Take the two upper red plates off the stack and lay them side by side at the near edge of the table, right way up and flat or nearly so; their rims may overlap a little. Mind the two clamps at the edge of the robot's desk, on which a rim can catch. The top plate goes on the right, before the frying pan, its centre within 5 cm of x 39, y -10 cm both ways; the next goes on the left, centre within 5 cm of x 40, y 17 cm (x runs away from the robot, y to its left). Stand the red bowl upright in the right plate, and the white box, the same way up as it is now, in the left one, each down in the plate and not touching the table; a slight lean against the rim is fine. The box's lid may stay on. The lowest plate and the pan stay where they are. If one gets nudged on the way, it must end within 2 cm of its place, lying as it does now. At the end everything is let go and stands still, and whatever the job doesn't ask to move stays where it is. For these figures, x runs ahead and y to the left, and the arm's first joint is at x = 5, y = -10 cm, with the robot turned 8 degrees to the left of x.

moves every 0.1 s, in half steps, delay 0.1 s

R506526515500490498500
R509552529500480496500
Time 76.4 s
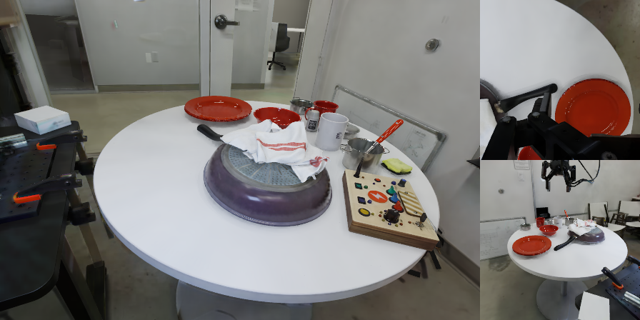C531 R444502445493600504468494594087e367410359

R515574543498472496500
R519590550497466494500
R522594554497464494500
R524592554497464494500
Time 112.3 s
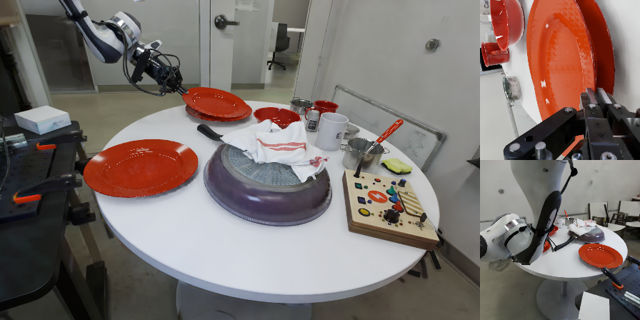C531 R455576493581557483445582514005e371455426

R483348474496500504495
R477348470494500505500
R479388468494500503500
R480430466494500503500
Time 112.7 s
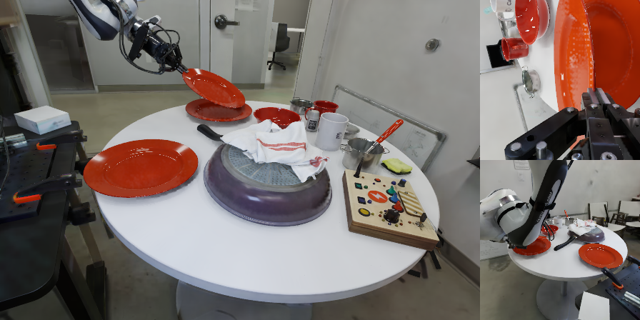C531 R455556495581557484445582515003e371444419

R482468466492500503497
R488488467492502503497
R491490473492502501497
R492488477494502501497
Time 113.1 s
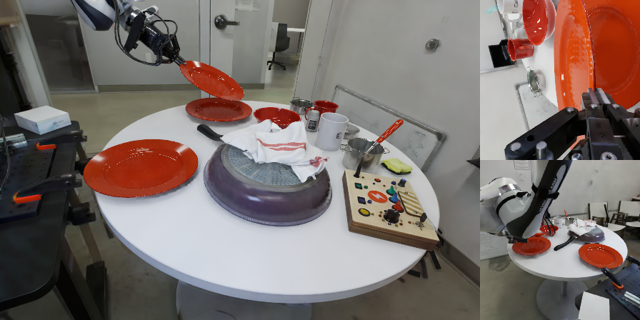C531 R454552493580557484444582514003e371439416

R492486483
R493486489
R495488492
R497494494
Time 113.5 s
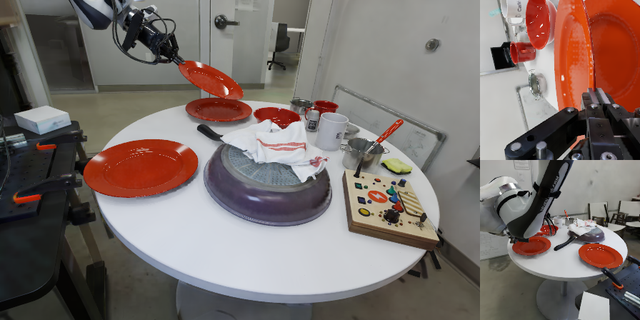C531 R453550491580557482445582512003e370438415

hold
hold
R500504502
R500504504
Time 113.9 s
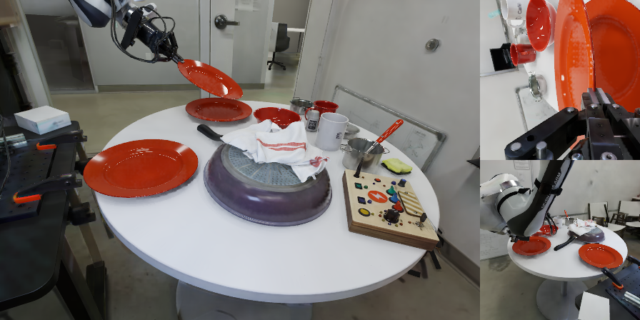C531 R453549490580557482444582512003e370437414

R500504504
R501502506
R501502506
R500502504
R502502504
R502502504
R478502486500510500497
R454502467500522500497
R437502454500528500497
R424498448502532498497
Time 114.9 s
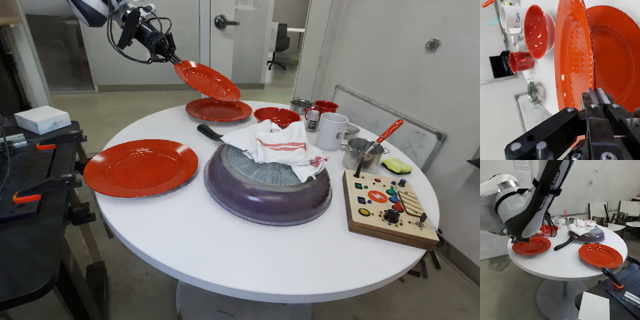C531 R450550487578558477444581515003e369437414

R420494444504536498497
R425492442504536498497
R425490440504536498497
R427488437506538497497
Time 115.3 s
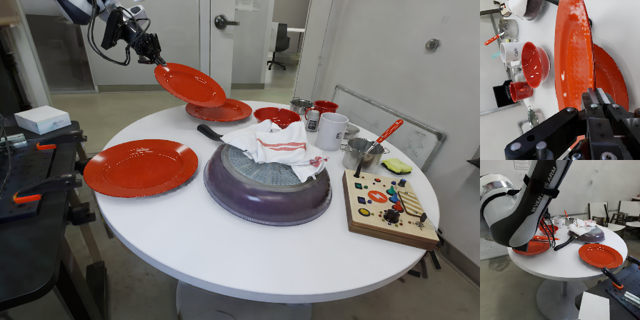C531 R438551480573558463447582523003e366436414

R429488439506536497497
R429494439506540495497
R427500437504544496497
R442500450504536496497
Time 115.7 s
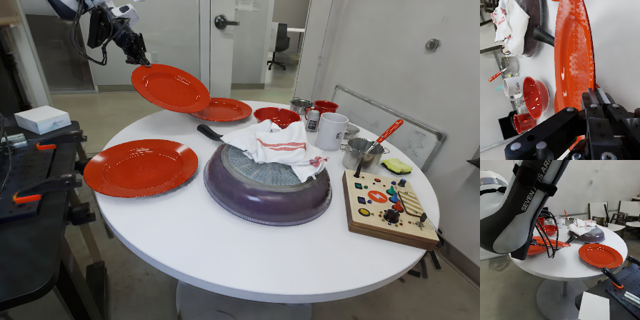C531 R426551471565558451452582532003e364436413

R447518457504530496497
R450536463503526494497
R458540468503522494497
R472562479503514494497
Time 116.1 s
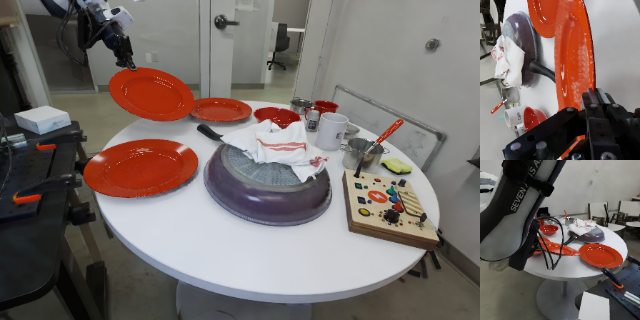C531 R417554464557559442457581539003e363436414

R483578490501510494497
R492592497503506494497
R495606509505504493497
R496612519506504495497
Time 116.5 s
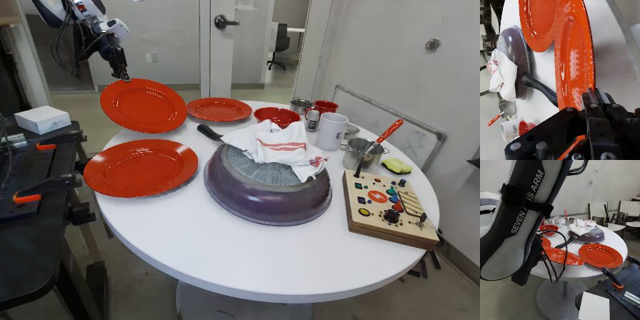C531 R413563461555557439459582540003e361441417

R500586520506504495497
R499584524506504497497
R497584528508504497496
R497574524508504499496
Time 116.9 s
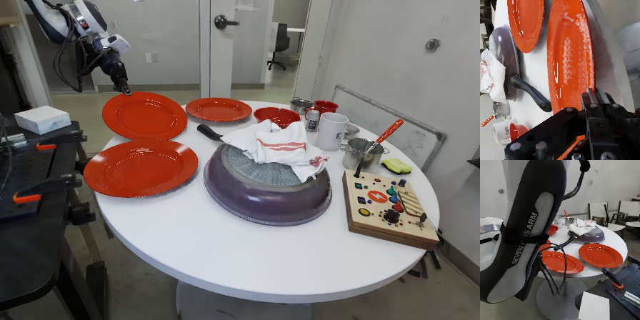C531 R411574462556555439460583539004e360449423

R495578525508504501496
R494580523508506501495
R496570521508506501495
R498568518510506503495
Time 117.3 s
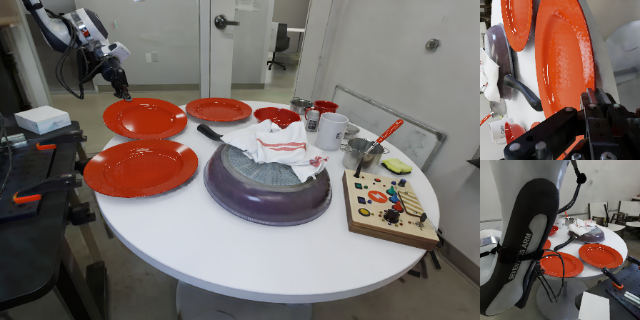C531 R410580464557554439461584538005e360454425

R497566514510506503494
R499556512510506503494
R501550512510506503494
R501546510510506503494
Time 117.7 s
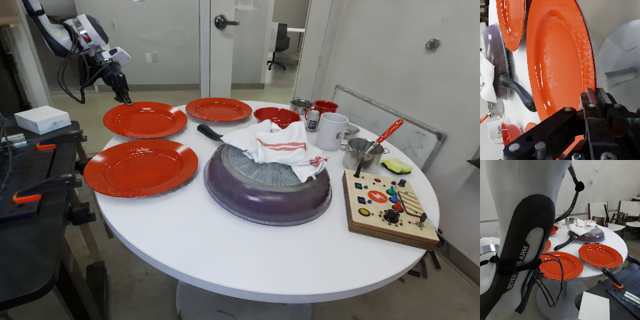C531 R410584465558554438462584538006e359457427

R505536508511506505515
R506528503511506505515
R512518499511504505540
R515504492508504503534
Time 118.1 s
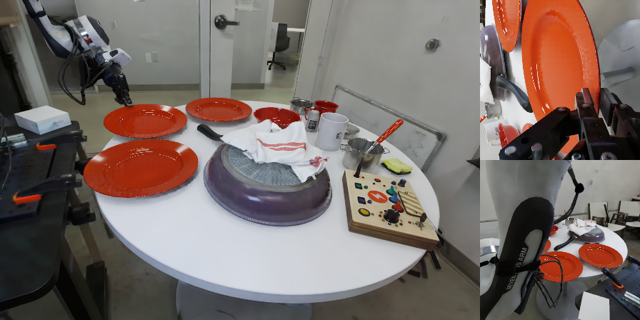C531 R410585465557555439461584539019e360458427

R513502491506504501526
R509502493506502501517
R505502493506502501509
R505504493506502501500
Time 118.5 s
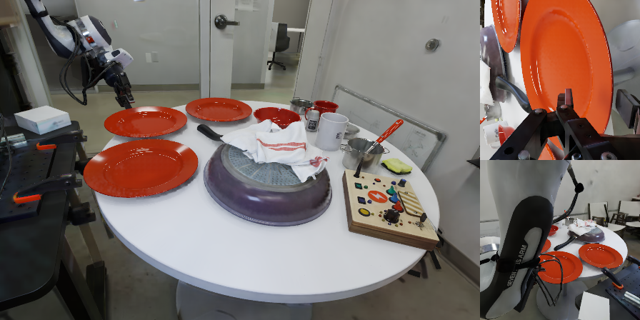C531 R411585465556555438461583540049e361458427

R505504493506502501500
R505504491506502501500
R505504493506502501500
R504504496506502501500
hold
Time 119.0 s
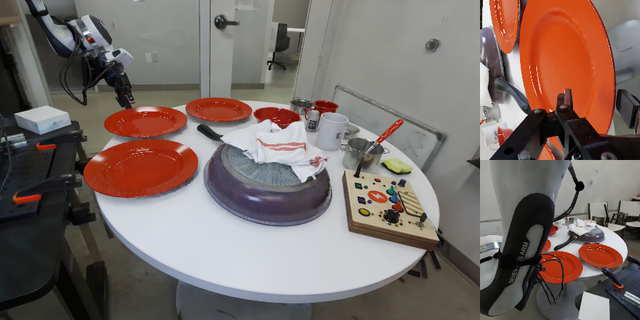C531 R412585464555557439461582541049e361457427

hold
hold
hold
hold
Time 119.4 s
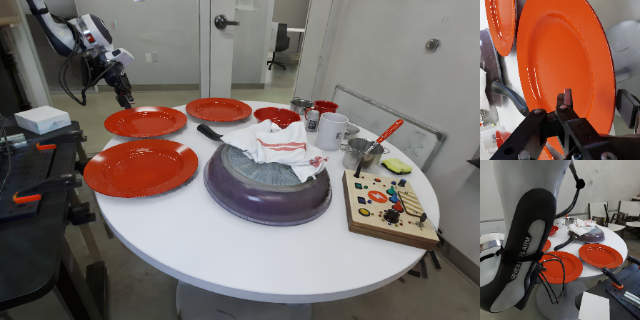C531 R411585464554558439461581543049e362456427

R504500504
R504500502
hold
hold
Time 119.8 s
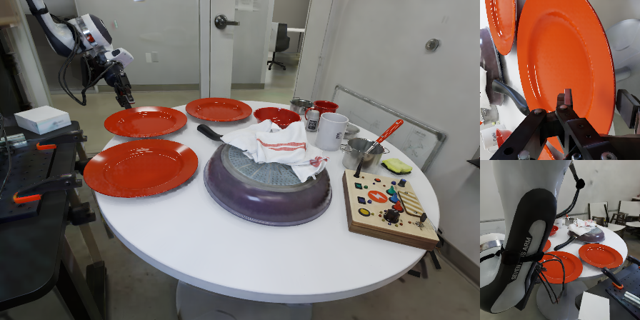C531 R411585464555558440461581543049e362455427

hold
R476480519498502498500
R449460536496506498500
R423448530489514495507
R403444518485524494507
R396452503481530494505
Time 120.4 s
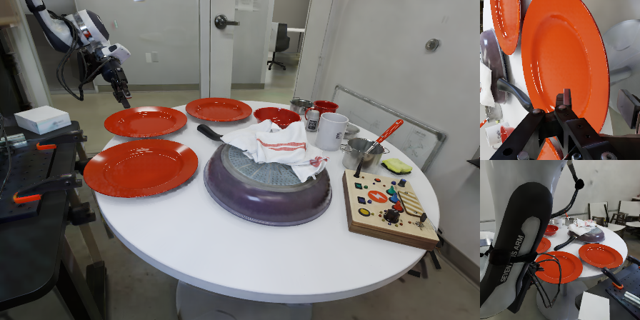C531 R406581467554556438463583542054e361456427

R394470489479536494500
R395486479477538492500
R409498477477534494500
R410510467475538493508
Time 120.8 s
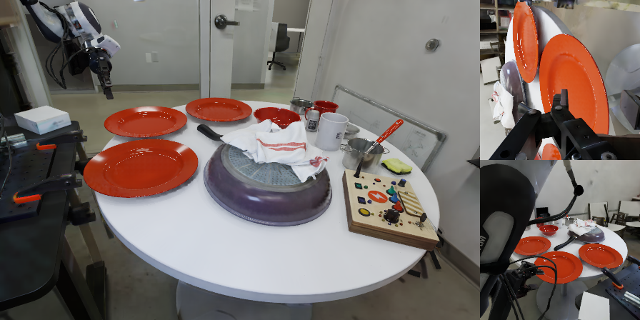C531 R393573465546549426472587541057e358459428

R407516460475542493508
R426516470479534494506
R426520466479534494500
R419520458477536494500
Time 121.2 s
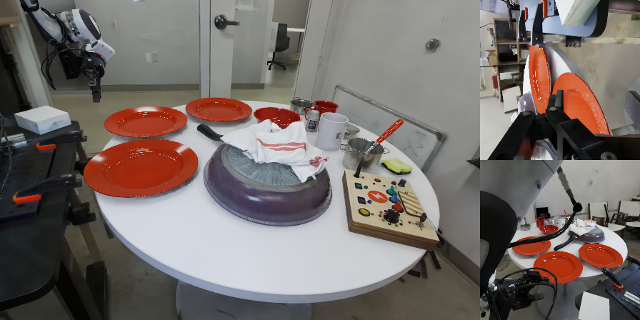C531 R383574459534540415482592536065e357466430

R426518462479534496500
R423520460479534496507
R425518460479536496507
R426516462480536498505
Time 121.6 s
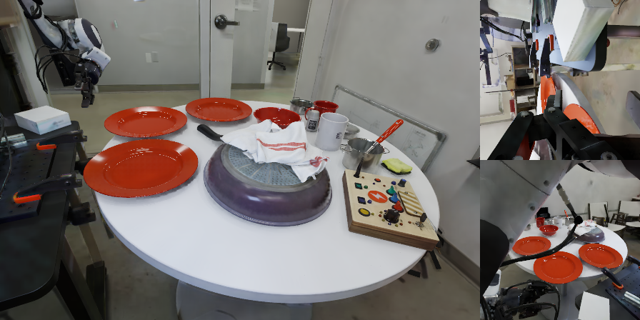C531 R374577452523532408491595530069e357472432

R443512474484526500500
R450510479486524499500
R450508483488522499500
R450506483488522499500
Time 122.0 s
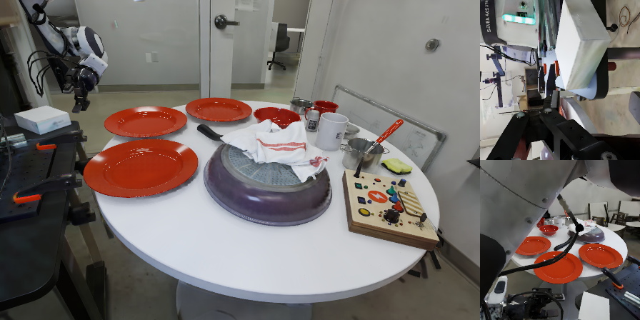C531 R368578447513525404496597525072e358476433

R454506487488518501500
R459504488488516501500
R461504490490516501500
R461504490490516501500
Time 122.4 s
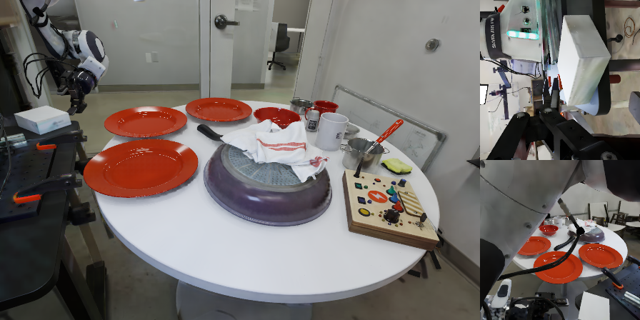C531 R365579444507522403499598522072e359477433

R461504490490516501500
R463504492490514503500
R469502493492512503500
R474500497492510503500
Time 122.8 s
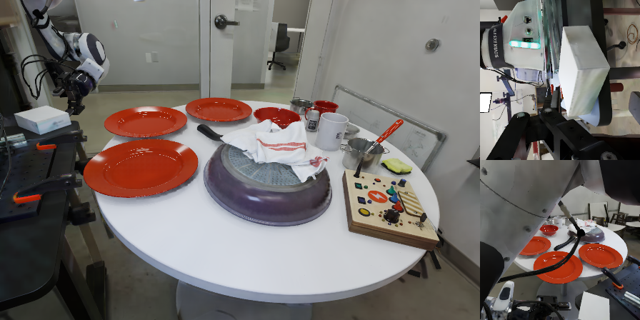C531 R362580443503520402501598520072e359478433

R476498501494508503500
R476498501494508503500
R476498501494508503500
R476498501494508503500
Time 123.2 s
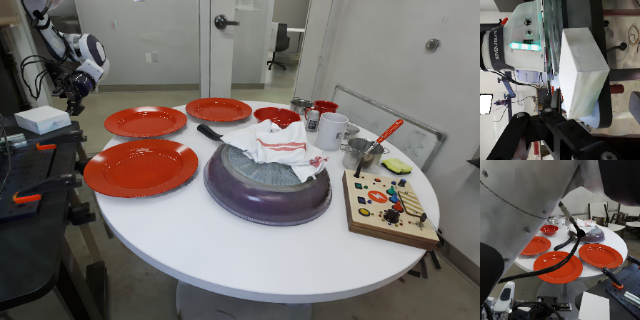C531 R362580442502520402501598520072e359479434

R482500502496506502500
R490502503
R496504504
hold
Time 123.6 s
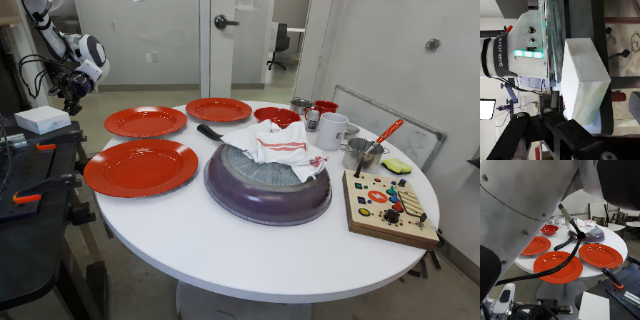C531 R359580442499518402500598518072e359480434

hold
hold
hold
hold
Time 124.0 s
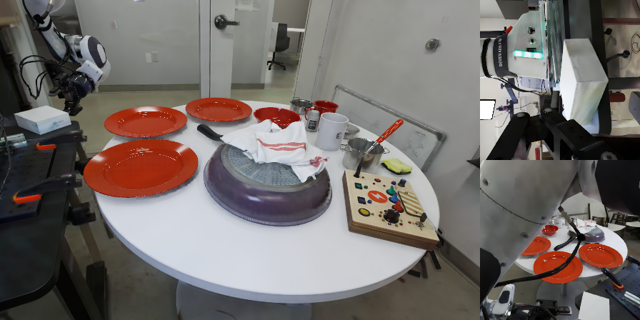C531 R359580443499518402500598518072e359481434

hold
R505502473
R509508449
R509508431
R508506421
R507498429
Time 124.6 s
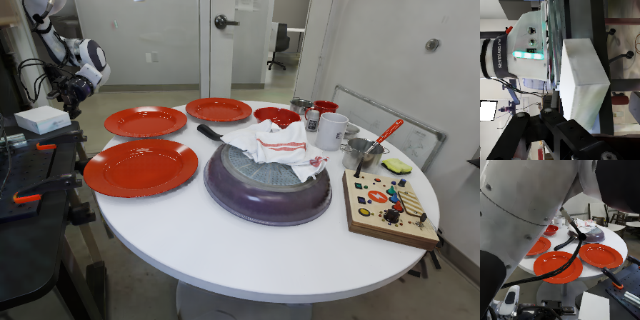C531 R360582438499515401501599515072e359480434

R504490441506498501500
R502488460506498501500
R501488474508496503500
R500492482508496503460
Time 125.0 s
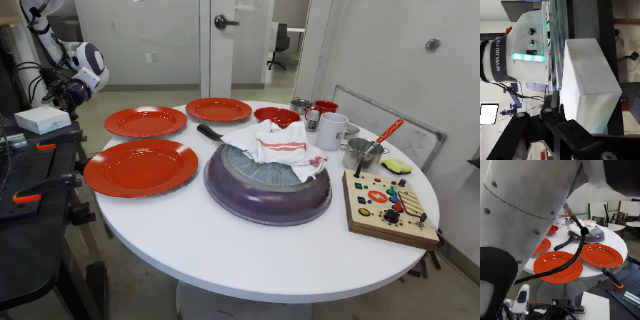C531 R360582431498514401501599514072e359476433

R499496486508496503460
R499498488508496503460
R499498488506496503460
R501496488504496502460
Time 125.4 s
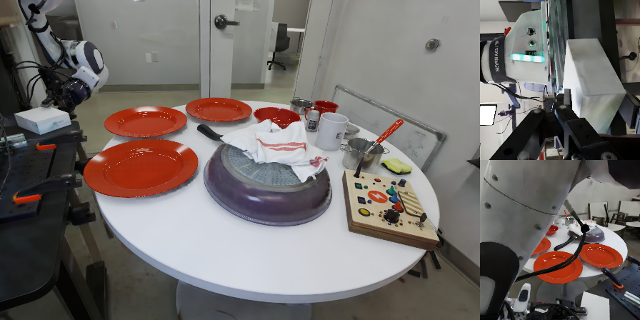C531 R360582431498516401501599516047e359474433

R501494488502496502460
R503496490500498502460
R505498493500498502460
R508500495
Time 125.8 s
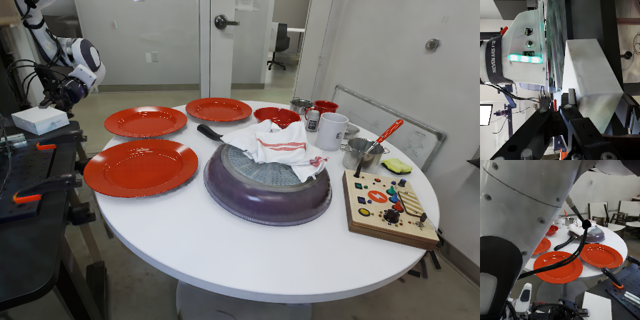C531 R360581429499518402500598518042e358471432

R508500499
R506500501
R506500503
R506484503
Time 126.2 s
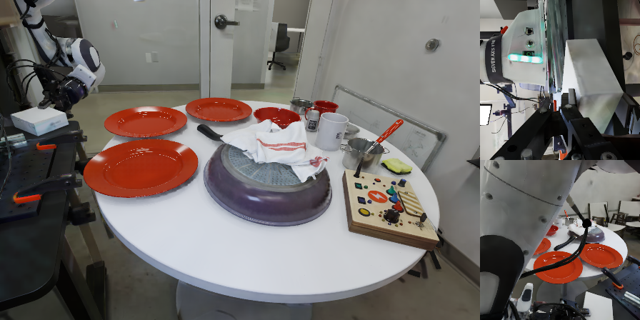C531 R360581429499518402500598518042e358470432

R507470505
R506440503
R502412502
R502386496
R501368490
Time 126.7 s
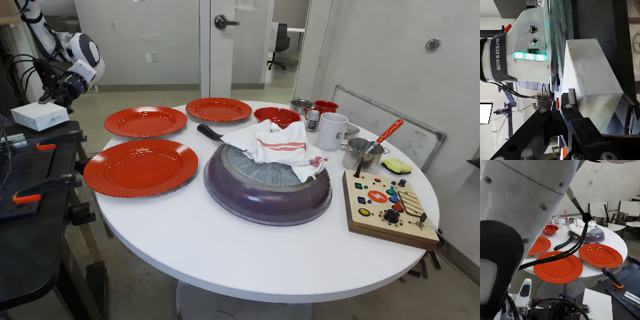C531 R360576430499519402500598519042e359466430

R501396488
R501428488
R501460488
R501480488492500497490
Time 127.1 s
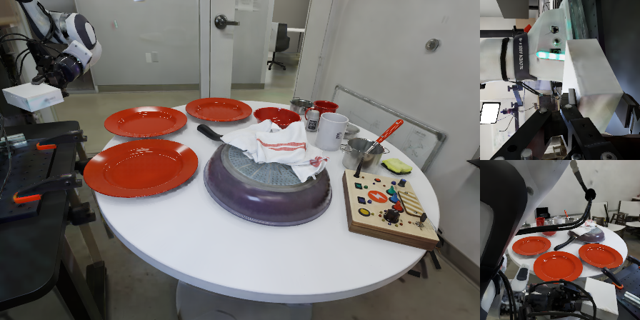C531 R360563430499521402499598521042e359456426

R501488492492500497490
R502490496494500497490
R500492500
R500494502
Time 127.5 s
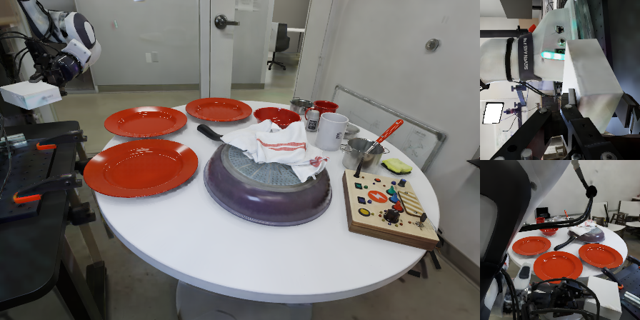C531 R360562428499519402499598519042e359455426

R500496504
R499500506
R499502506
R499502506
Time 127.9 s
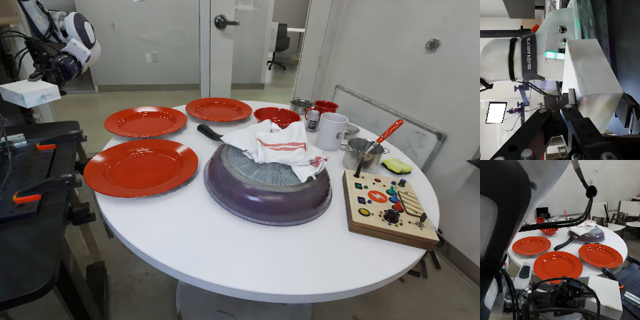C531 R361561428499518402500598518042e359455426

R499502506
R498504504
R500504502
hold
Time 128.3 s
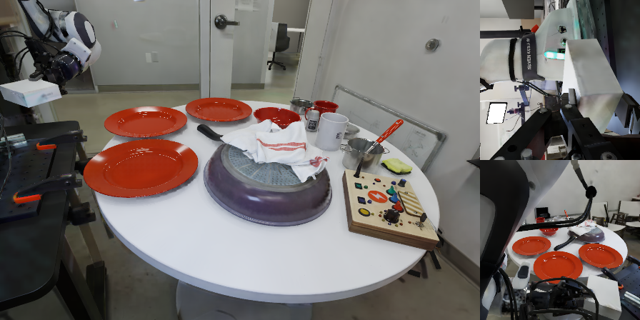C531 R360561428499518402500598518042e359455426

hold
hold
hold
hold
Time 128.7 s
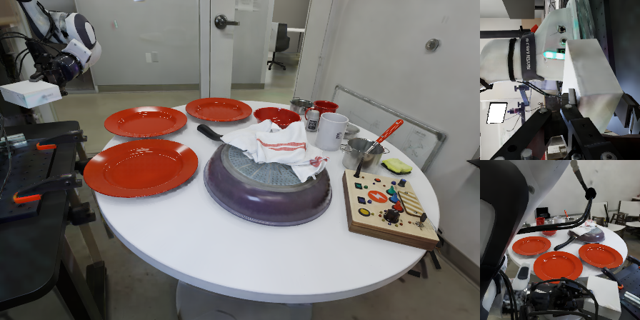C531 R361561428499518402500598518042e359455426

hold
R527500509504496502490
R556500520506492501490
R579502528510490503490
R590504533511490507490
R594506534513488509490
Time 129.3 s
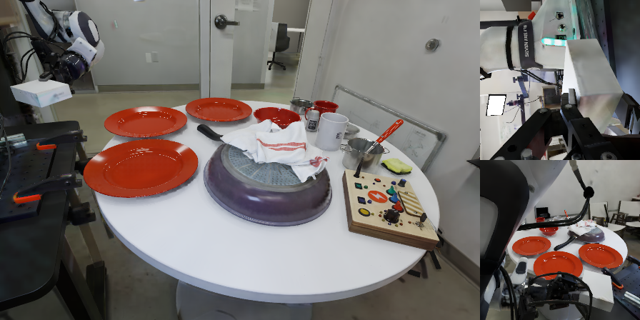C531 R368561431503519402502598520042e361455426

R594510534513488509490
R592512535515486508490
R592514536517486508490
R590516537517486508490
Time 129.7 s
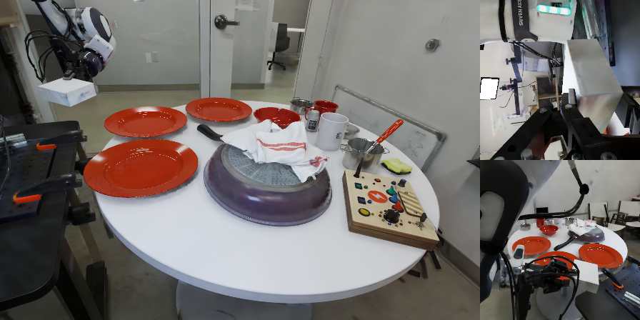C531 R382561436508524403500597524042e364455427

R590516537517484508490
R592514536517484510490
R590514537515484510490
R592514536515484510490
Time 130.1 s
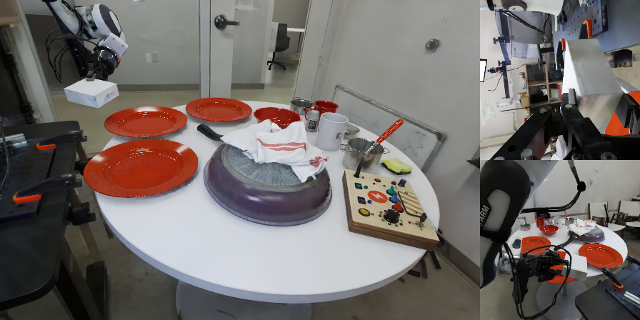C531 R396561441514529406497596529042e368455427

R593514538515484510490
R593516538515484508490
R593520538517482508490
R595524540517480510490
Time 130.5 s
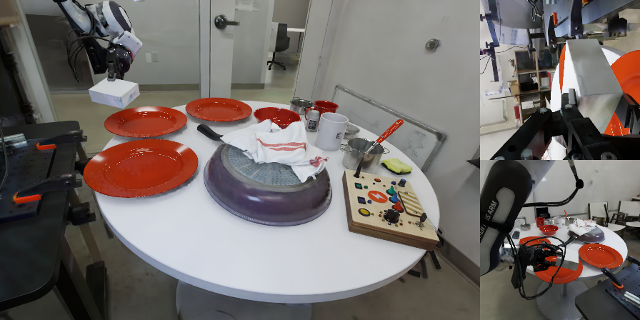C531 R409562445520535408494594535042e371455426

R591528539517480510490
R578548534513484509490
R565570529509488509490
R544566521507490507490
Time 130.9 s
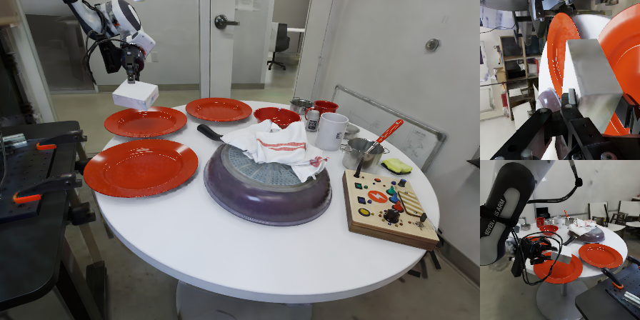C531 R422564450525541412491591540042e375456427

R528572517503492506490
R516572514503492506490
R508564515503492506490
R505560514503494506490
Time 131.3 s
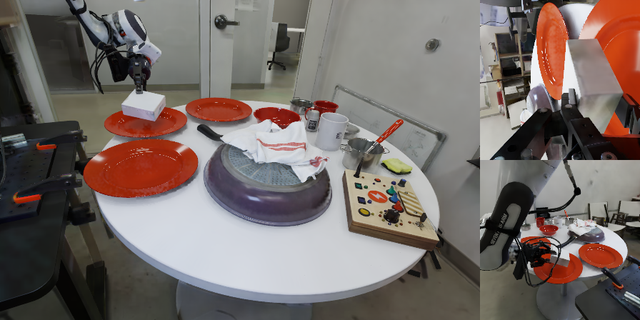C531 R426572450526542413490591541042e377462429

R505544514505494506490
R503530514505496506490
R505518508509496507514
R506508501513496509514
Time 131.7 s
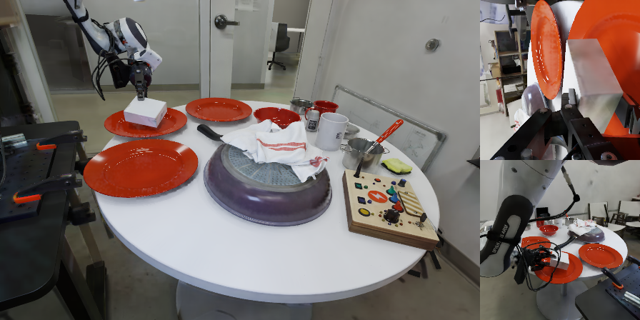C531 R426577451527541413490591540042e377466430

R507508491521496512530
R508508483530496515524
R507508473536496516532
R503506468536498516524
